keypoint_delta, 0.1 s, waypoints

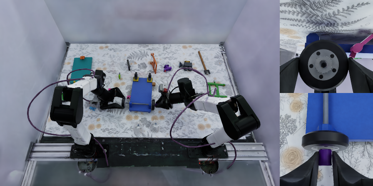R 90 871 436, -91 40 7, 9 2 100, 17. L -114 885 453, 51 86 -7, 9 3 100, 63. Camera 937, -1 86 50, 100 1 0

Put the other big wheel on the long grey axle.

R500500498502501520499501486 L513499498498499463504502543
